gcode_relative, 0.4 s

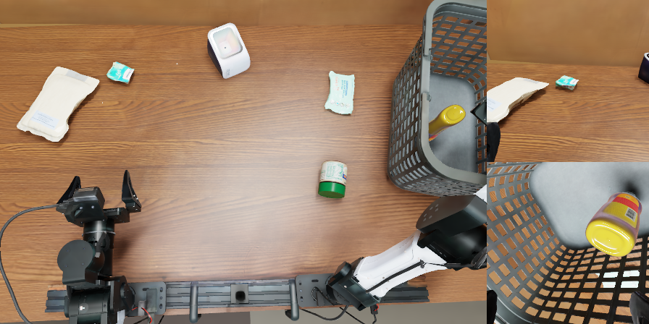R 358 -533 297, 47 -15 -87, -62 65 -45, 90. L 244 259 190, 99 6 -9, 6 -100 3, 98. Camera 50 -2 903, 30 -4 -95, -5 -100 3

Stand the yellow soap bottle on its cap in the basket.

T1 G91 G1 X0.7 Y0.0 Z26.0 A-12.2 B0.3 C3.7 S89.9
